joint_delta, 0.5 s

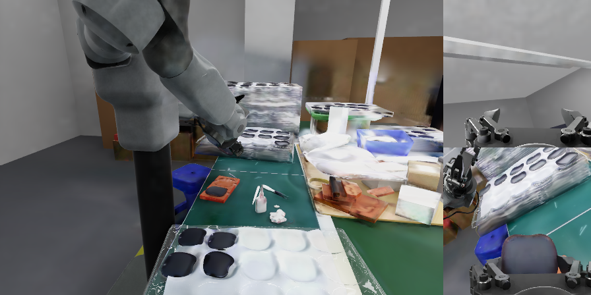R joints 36 36 -106 123 92 -6 -20, 249 56 189, -14 86 -50, 85 -16 -50, 76. L joints 107 -72 -65 -114 -53 -36 72, 256 250 333, 61 -67 42, -63 -73 -26, 88. Camera 388 -819 473, -17 94 -31, 98 18 0

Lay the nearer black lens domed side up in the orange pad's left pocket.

R448506426615242471798489 L500500500500500500500501
